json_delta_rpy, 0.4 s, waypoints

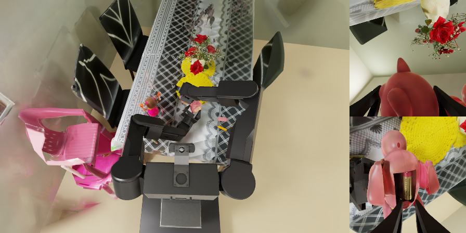R 518 -56 252, 36 -22 -90, 80 -42 43, 16. L 519 -86 133, 87 -48 6, 43 83 36, 66. Camera -160 4 1281, 47 3 -88, 3 -100 -2

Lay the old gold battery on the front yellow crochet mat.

{"right": {"position": {"x": 10.4, "y": -3.6, "z": -29.1}, "rotation": {"roll": 0.1, "pitch": 0.2, "yaw": 0.3}, "grip": 0.15}, "left": {"position": {"x": 0.1, "y": 0.6, "z": 0.1}, "rotation": {"roll": -0.1, "pitch": 0.1, "yaw": 0.2}, "grip": 0.25}}
